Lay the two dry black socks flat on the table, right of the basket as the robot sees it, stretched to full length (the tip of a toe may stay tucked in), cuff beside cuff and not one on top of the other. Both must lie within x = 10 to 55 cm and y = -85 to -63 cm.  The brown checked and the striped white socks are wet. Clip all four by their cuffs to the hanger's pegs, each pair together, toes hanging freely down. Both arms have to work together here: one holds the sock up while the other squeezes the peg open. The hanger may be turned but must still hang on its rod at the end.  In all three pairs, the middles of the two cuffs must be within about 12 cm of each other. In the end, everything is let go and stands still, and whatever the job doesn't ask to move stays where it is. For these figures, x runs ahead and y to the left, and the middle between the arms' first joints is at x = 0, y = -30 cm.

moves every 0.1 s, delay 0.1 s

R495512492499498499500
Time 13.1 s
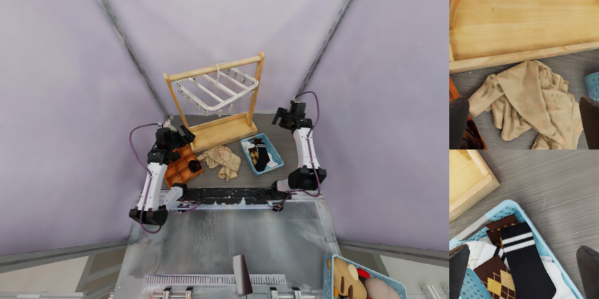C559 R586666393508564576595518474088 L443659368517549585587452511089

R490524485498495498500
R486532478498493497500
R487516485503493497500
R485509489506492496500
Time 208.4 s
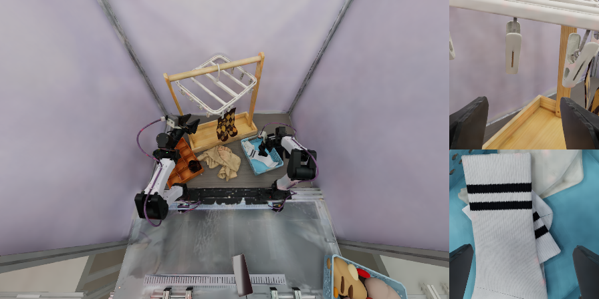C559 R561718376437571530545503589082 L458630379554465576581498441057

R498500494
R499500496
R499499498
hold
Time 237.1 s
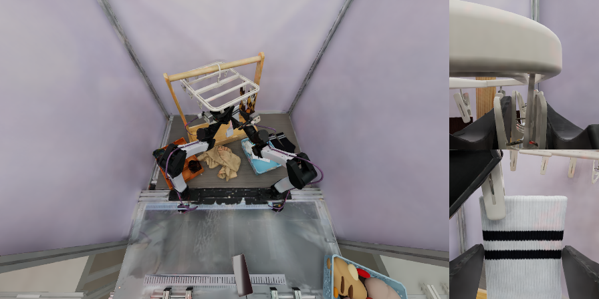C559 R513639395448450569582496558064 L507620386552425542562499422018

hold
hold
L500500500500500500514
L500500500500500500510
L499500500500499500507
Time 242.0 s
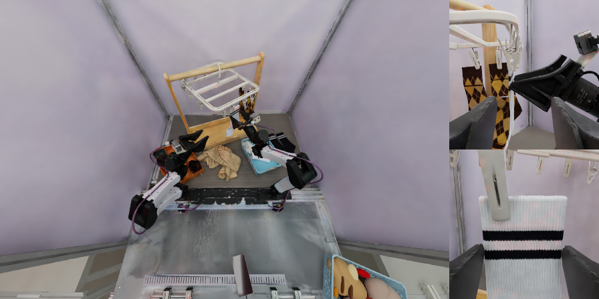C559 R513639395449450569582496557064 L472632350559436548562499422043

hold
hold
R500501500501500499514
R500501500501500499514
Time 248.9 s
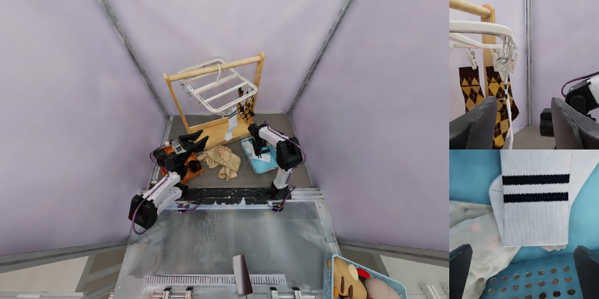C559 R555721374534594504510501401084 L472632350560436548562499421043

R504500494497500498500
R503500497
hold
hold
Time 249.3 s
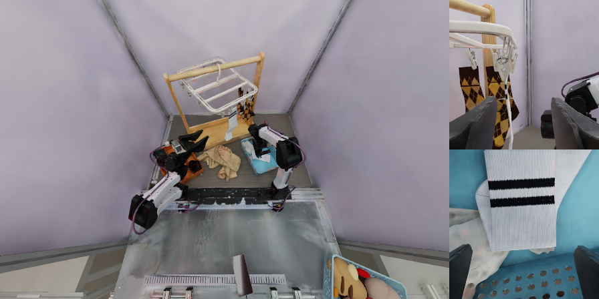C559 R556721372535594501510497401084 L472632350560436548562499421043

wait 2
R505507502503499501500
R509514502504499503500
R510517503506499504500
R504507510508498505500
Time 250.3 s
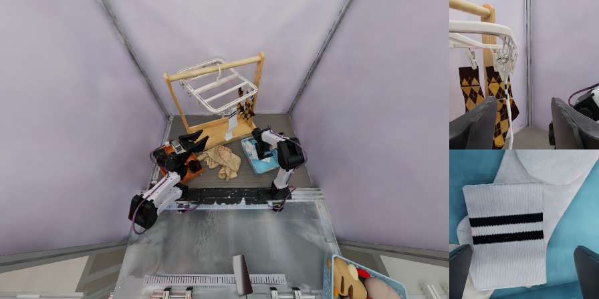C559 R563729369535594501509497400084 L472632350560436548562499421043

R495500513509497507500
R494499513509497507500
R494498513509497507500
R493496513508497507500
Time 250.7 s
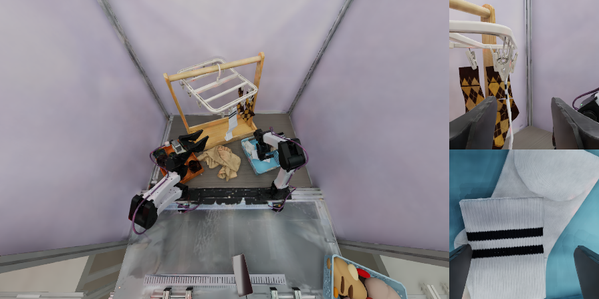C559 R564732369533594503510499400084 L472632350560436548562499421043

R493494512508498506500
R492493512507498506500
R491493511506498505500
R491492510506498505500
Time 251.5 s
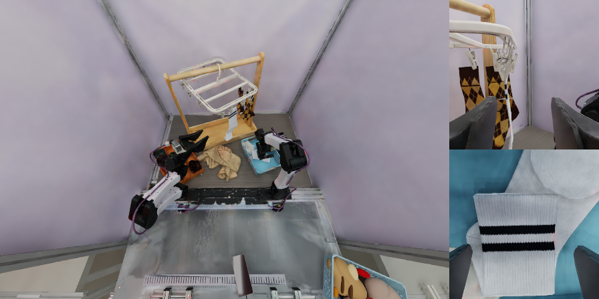C559 R563731372529595508511505401084 L472632350560436548562499421043

hold
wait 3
R501503500500500498500
R502506501500500497500
R503509501500499495500
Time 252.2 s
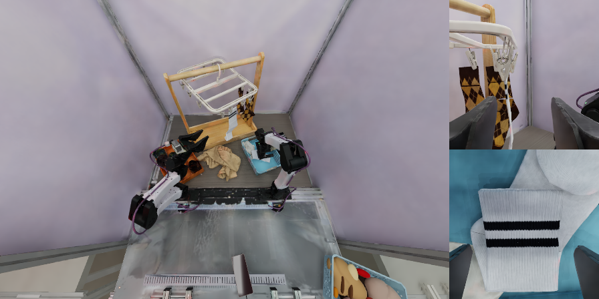C559 R562730372527596510511507401084 L472632350560436548562499421043

R503509502500500495500
R504511501500500495500
R504512501499500495500
R504512500499500496500
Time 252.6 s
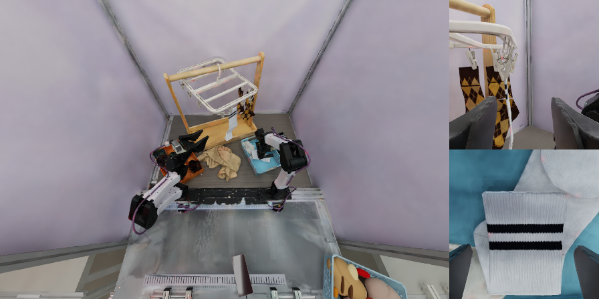C559 R562731373528595511511508401084 L472632350560436548562499421043

R503510499499500496500
R503508499499500496500
R503507499499500496500
R503506500499500496500
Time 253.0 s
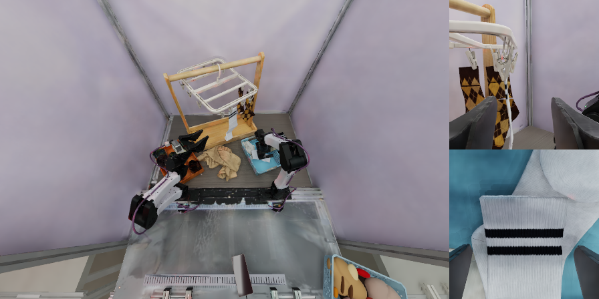C559 R563732373528595511511508401084 L472632350560436548562499421043

R503506499499500496495
R502506499498500497495
R501504499499500498490
R501504500499500498490
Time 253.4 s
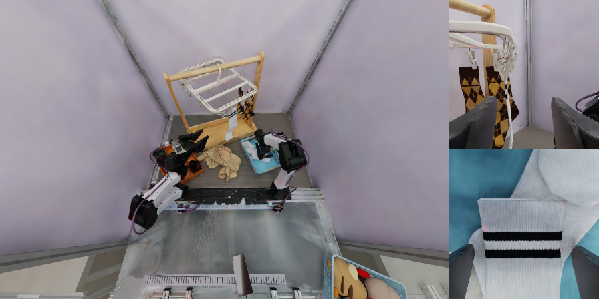C559 R563733373530595510512507401078 L472632350560436548562499421043

R501504501499500499490
R501503503500500499490
R501503503500501500490
R501503502500501500490
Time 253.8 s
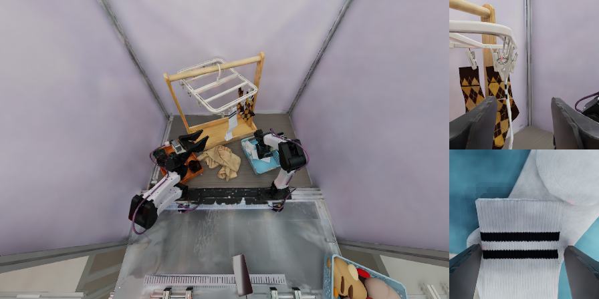C559 R563733373531594511513507401064 L472632350560436548562499421043

R501503501500501500490
R500503500499501500490
R500503499499500500491
R501504498498501500494
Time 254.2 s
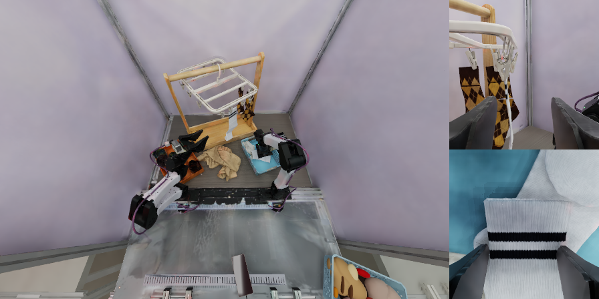C559 R563733374532594512513508401055 L472632350560436548562499421043

R501504497
R501504496
R501504496
R500504496
R501504496
R501504496
R501504496
R501504496
R501504496
R501504496
R501503496
R501503496
R500498496
R500493496
R498493496499504501509
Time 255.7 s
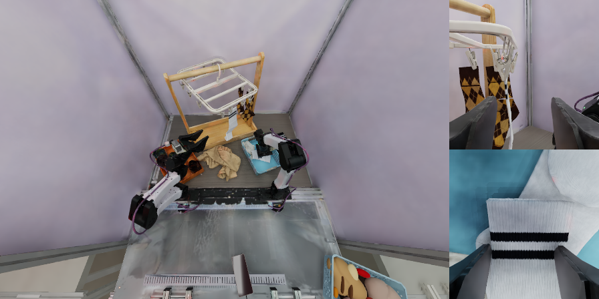C559 R563733374532594512513508401052 L472632350560436548562499421043

R496493496500508501509
R494494495500510502518
R492495493500512502512
R492495494500512502519
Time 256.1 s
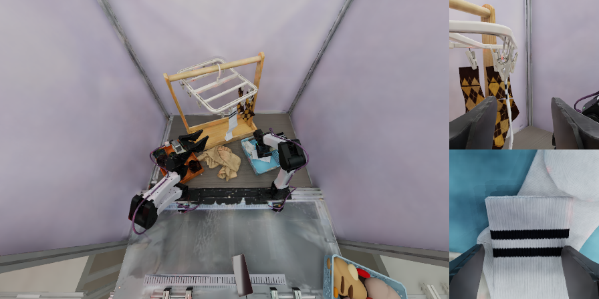C559 R562733374533594511506510401071 L472632350560436548562499421043

R491495494500513503512
R492496494499510503508
R494496494498507503500
R495496495498504503500
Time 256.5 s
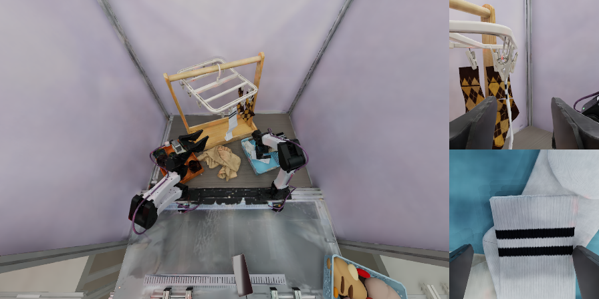C559 R561732373534594510497512401082 L472632350560436548562499421043

R495496496498503503500
R494496496498502503500
R494496496498501503500
R494496497498501503500
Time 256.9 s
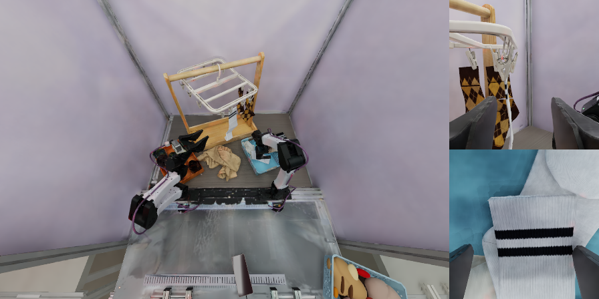C559 R561732373534594508495511401082 L472632350560436548562499421043

R496496499
R498497501
R499498501
hold
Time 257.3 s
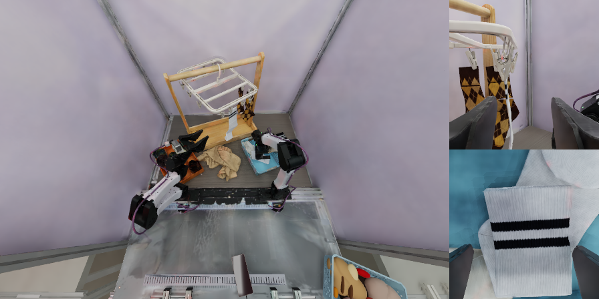C559 R560732372531595507494509401082 L472632350560436548562499421043

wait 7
R500500498501502502500
R498501496501504504500
R497501494501506505500
R497502492501507507500
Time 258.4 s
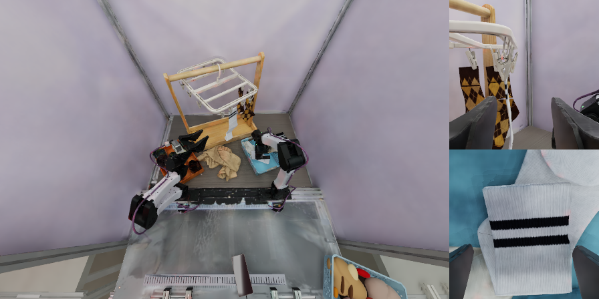C559 R559732372530595506492509401082 L472632350560436548562499421043

R499504492501506506500
R501506493501504505500
R501508497502503503500
R503509499502502502500
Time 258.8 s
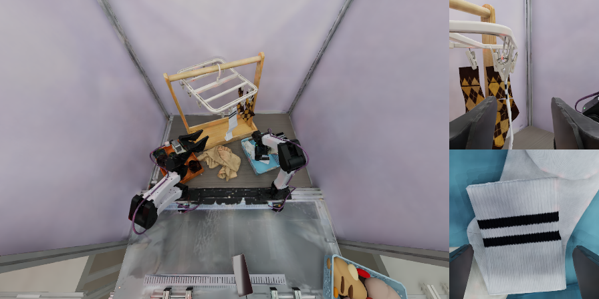C559 R558733370527596505489508401082 L472632350560436548562499421043

R503507500502502502500
R503506499
R502505498
R502505497
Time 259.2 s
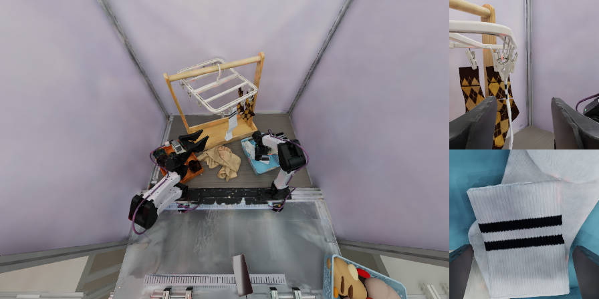C559 R558733371526596506488509401082 L472632350560436548562499421043

R502504497
R502504497
R502504497
R502504497
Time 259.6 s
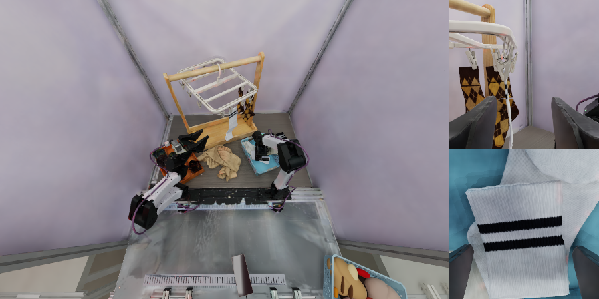C559 R558734371526596506488510401082 L472632350560436548562499421043

R502504497
R502504497
R502504497
R502504497
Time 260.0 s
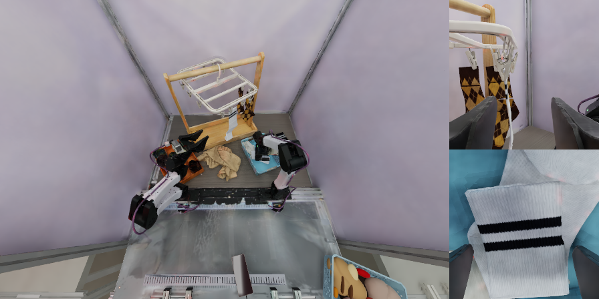C559 R558734371525597507487510401082 L472632350560436548562499421043

R502504496
R502503496
R503502496
R503502496
R503502497
R503502497499500499495
R503502497499500499495
R503502497499500499490
R503501499500500498490
R503501500500500498490
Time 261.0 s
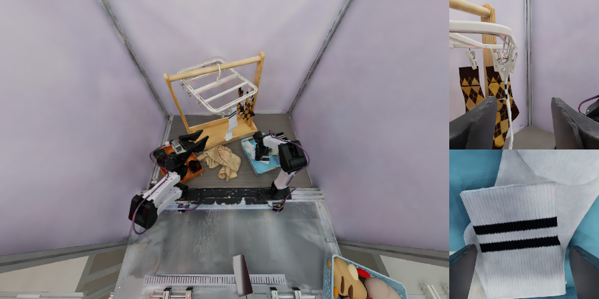C559 R558734370524597506487509401074 L472632350560436548562499421043

R503501500500500498490
R503501501500500498495
R503501501500500498495
R503501501500500498495
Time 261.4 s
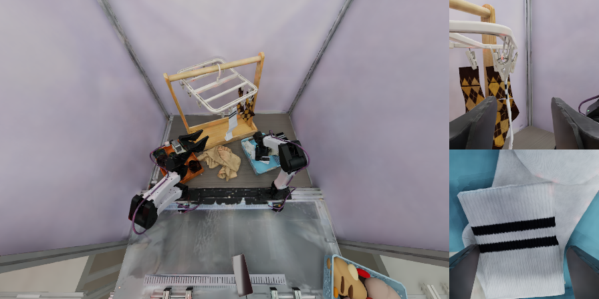C559 R558734370524597506487509401072 L472632350560436548562499421043

R503501501500500498505
R503501501
R503501501
R503501501
R503501501
R503501501
R503501501
R502495501
R500489500
R499479502500498499500
R498468503500496499500
R494458504500494501500
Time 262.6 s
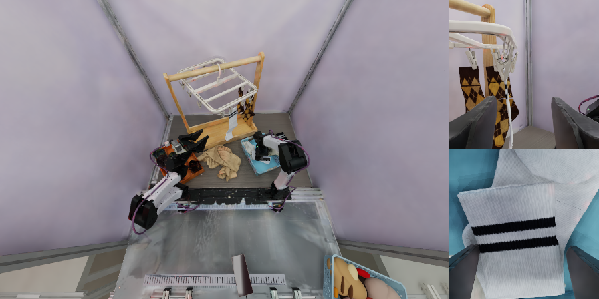C559 R560732370527596505487509401072 L472632350560436548562499421043

R492452504501492502500
R492461500500493503500
R493472496500495503500
R493482494499496503500
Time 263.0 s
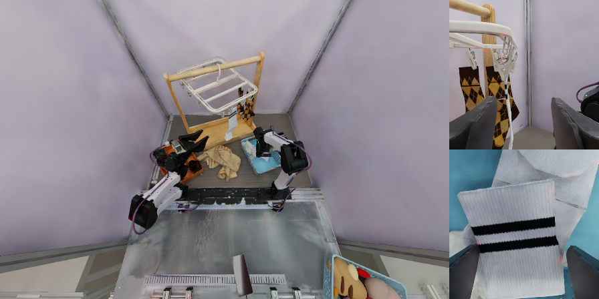C559 R560724373528596508491511401072 L472632350560436548562499421043

R493486495499497503500
R492486497500497504500
R492486498500497504500
R491486499501497504500
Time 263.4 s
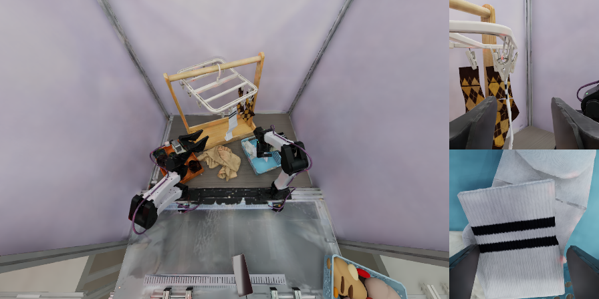C559 R560723371529596506491509401072 L472632350560436548562499421043

R491489500501498504500
R493495499500498503500
R495500499
R497502499
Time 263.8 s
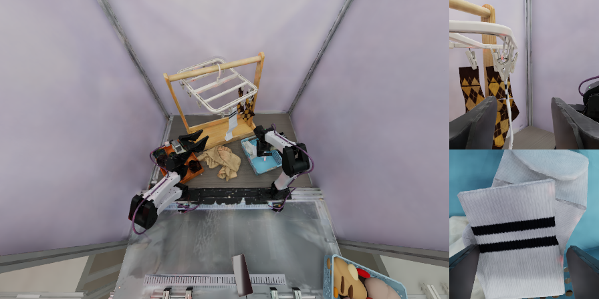C559 R558720371526596508493510401072 L472632350560436548562499421043

R498502500
R499502501
R500502501
R500502501
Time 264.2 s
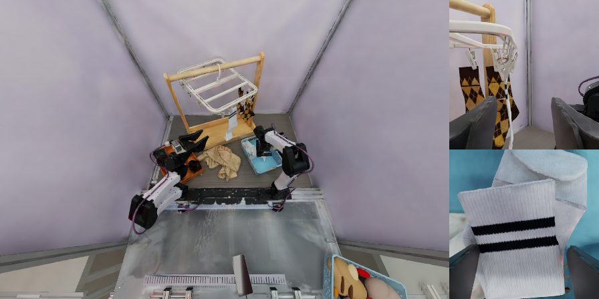C559 R558720371525597508494509401072 L472632350560436548562499421043

R500501501
R501502501
R501502501
R501502501
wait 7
R500485501501493500500
R500471501501484500500
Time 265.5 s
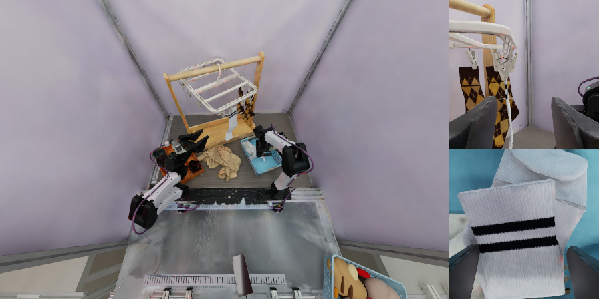C559 R558720371525597508494509401072 L472632350560436548562499421043

R500460501501477499500
R502454498501473498500
R504459492501472496500
R505466489501471494500
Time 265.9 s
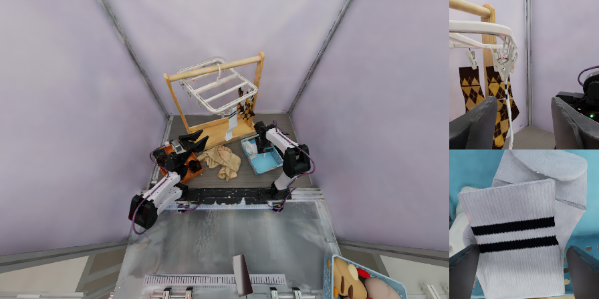C559 R557710374523596517516513402072 L472632350560436548562499421043

R505473488502471492500
R505474490504471491500
R504473493505471491500
R504473494506471491500
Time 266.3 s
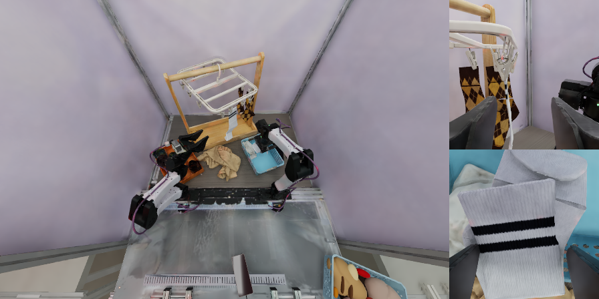C559 R557704371522595523539513409072 L472632350560436548562499421043

R504473495507471490500
R503473497507471490500
R502473498508470490500
R502473500509471491500
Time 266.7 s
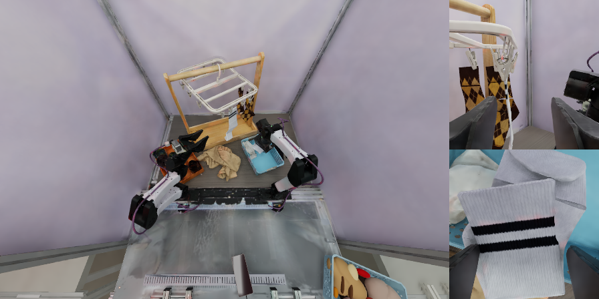C559 R558699369522592532562512423072 L472632350560436548562499421043

R501472502511471492500
R500471503512471492500
R498472504513472492500
R497475503513472493500
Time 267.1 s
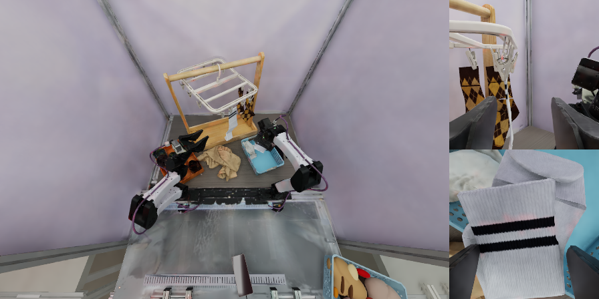C559 R559691368517588545583512446072 L472632350560436548562499421043

R495477503513473494500
R494478502514474495500
R491480501514474496500 L504501499498500501500
R488481501515474497500 L507501499496500503500
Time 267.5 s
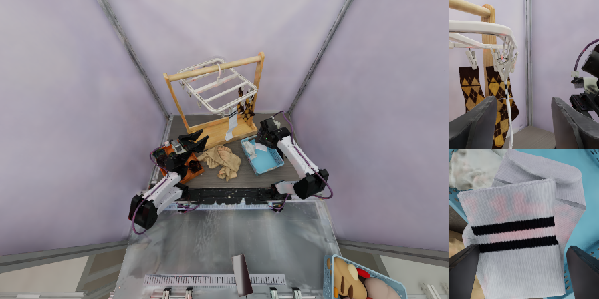C559 R559685368510581557594511468072 L472632350560436548562498421043

R486480502517475499500 L514504499492500506500
R485480503518475501500 L520503498490500508500
R483479504519476502500 L527504498486500511494
R481477505520476504500 L531508501483500514494
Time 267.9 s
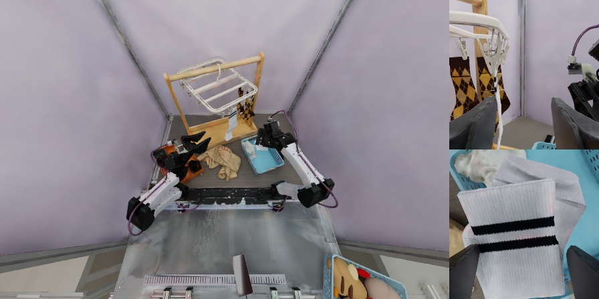C559 R558681367500575566598511487072 L476632348563441550560496420043

R479477506522477505500 L535514503479499518491
R478476506523477506500 L536519505477498520494
R478475506525478507500 L538523506475498522492
R477472507526479508500 L538527508475497523495
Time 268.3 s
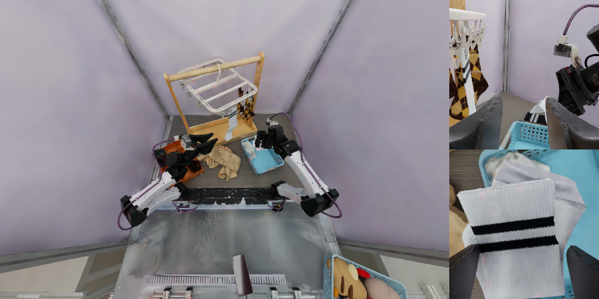C559 R554678366484564575599515509072 L487630345572457555556489418033

R476471507527479510500 L537528509475498523492
R476470507527480511500 L535526509476498523495
R476468506528480511500 L533521510477499521500
R475466505529479511500 L532516509477500520500
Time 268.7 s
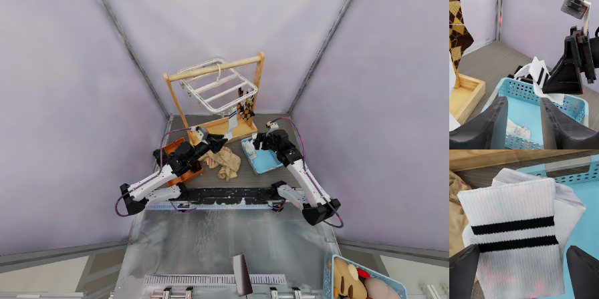C559 R549674366465545582594518530072 L502635348578491562560482422025

R474464504530479511500 L532515509476501519500
R475464503531479511500 L531512509476502518500
R475464501530479510500 L529510508477503516500
R478464500528481510500 L525512506479503514500
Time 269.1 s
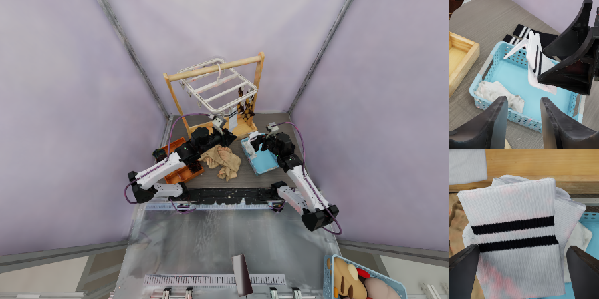C559 R543670367449525582586518548072 L513637355577518561564477426025

R481464499526483509500 L520512503482504512500
R485469499521487507500 L511509498487504508500
R490474498516491504500 L509504497489504506500
R493479498512494503500 L508501497490503504500
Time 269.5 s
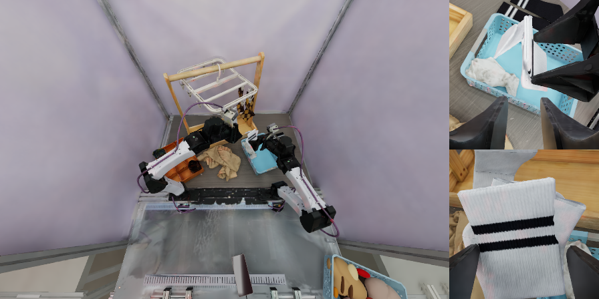C559 R540666368439511579579517559072 L519640357575535556566474429025

R496484498510496502500 L510496499492503503500
R497486498509497502500 L510498500492503503500
R497488498508497501500 L509500500492503503500
R498489499507497501500 L508498501493502502500
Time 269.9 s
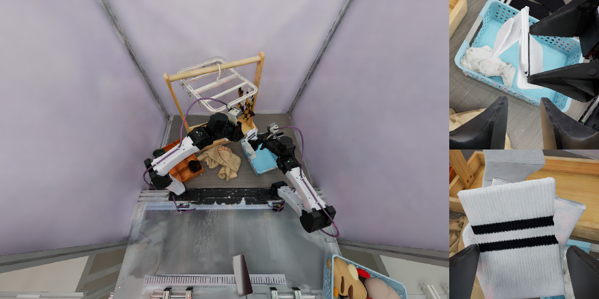C559 R538663367437506577577515562072 L523641358573544552566473430025

R499492500505498501500 L508497501493502502500
R500496501503499501500 L506497501494502501500
L503496500496502500500
L500497499497502499500
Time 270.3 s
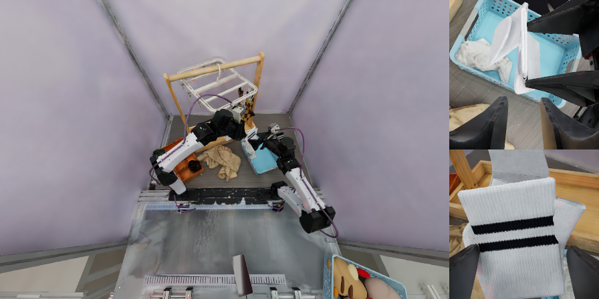C559 R538661367435502576576512564072 L525642359572549549567472431025

L500495498
L501493499499501497500
L502492499499501497500
L501492500
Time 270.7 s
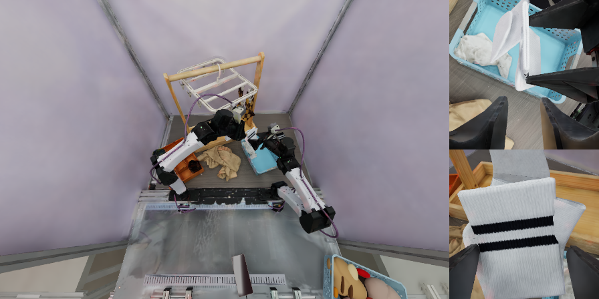C559 R538661367435502576576512564072 L524642359572550548567471431025

L501493500
L501498500
hold
L501502500
